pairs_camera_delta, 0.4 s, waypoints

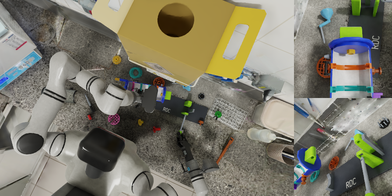R 169 188 848, -24 -77 59, 67 31 68, 16. L -22 7 806, 24 3 97, -18 98 1, 15. Camera 933, 0 -11 -99

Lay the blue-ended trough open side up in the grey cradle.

R: grip=-16 | L: position x=+79 y=+37 z=+18 rotation rx=-4.4 ry=+1.1 rz=+5.6 grip=-15
